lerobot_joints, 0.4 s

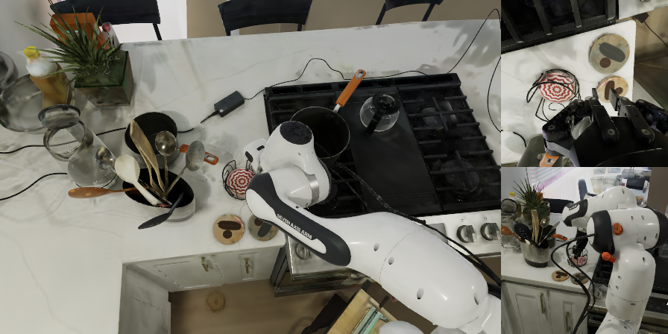R joints -145 6 130 -123 10 125 -57, 540 -109 121, 14 18 -97, -59 80 7, 27. Camera 298 162 1031, 32 -33 -89, -72 -69 0
{"j1.pos": -145.1, "j2.pos": 6.3, "j3.pos": 130.1, "j4.pos": -123.0, "j5.pos": 9.9, "j6.pos": 124.6, "j7.pos": -57.2, "grip.pos": 31}

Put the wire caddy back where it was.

{"j1.pos": -149.9, "j2.pos": -14.6, "j3.pos": 127.1, "j4.pos": -101.5, "j5.pos": 21.9, "j6.pos": 109.6, "j7.pos": -53.3, "grip.pos": 31}
